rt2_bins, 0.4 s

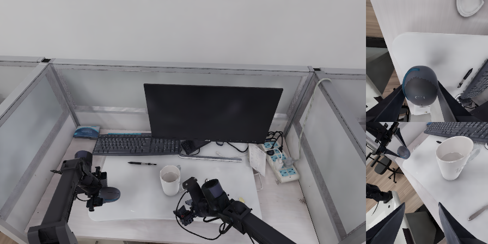R 258 42 192, 22 73 -65, 75 -55 -36, 67. L 302 363 143, 16 -15 -98, 98 17 13, 60. Camera -114 0 1009, 70 7 -71, 11 -99 0

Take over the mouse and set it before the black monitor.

0 120 166 122 111 75 138 23 124 82 130 132 117 71 201
